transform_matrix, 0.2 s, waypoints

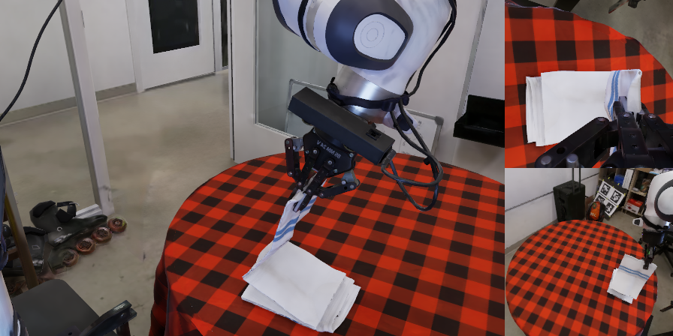R 456 -33 219, -31 31 -90, -19 91 37, 4. Camera -20 -396 581, 64 62 -45, 69 -72 0
matrix: -0.931 -0.191 -0.310 0.456 -0.288 0.908 0.306 -0.033 0.223 0.374 -0.900 0.219; gripper: 0.004

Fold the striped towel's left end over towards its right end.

matrix: -0.901 -0.178 -0.395 0.476 -0.381 0.762 0.525 -0.079 0.208 0.623 -0.754 0.159; gripper: 0.000
